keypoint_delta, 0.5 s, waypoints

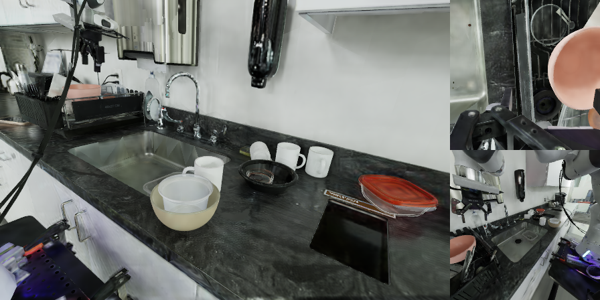R -544 62 968, -20 97 13, -80 -24 55, 85. Camera 490, 3 36 93, 100 -8 0

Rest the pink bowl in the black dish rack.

R500499501496500503503502498
